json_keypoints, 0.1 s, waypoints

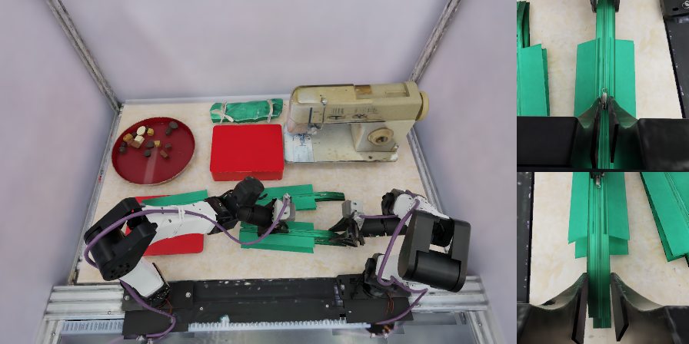R 137 -205 69, 11 92 -37, 99 -13 -4, 25. L 156 -68 87, -11 -86 -49, -99 13 -1, 8. Camera -168 6 954, 51 0 -86, -4 -100 -2
{"right": {"points": [124.3, -315.5, 113.4, 114.9, -201.9, 69.6, 159.5, -207.8, 67.9]}, "left": {"points": [168.9, 35.7, 146.1, 142.2, -66.1, 86.9, 169.6, -69.8, 87.3]}}

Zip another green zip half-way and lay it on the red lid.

{"right": {"points": [126.4, -318.5, 134.0, 130.1, -209.0, 84.0, 149.9, -211.5, 84.0]}, "left": {"points": [172.9, 56.7, 163.5, 149.2, -44.3, 102.5, 169.0, -46.8, 102.2]}}
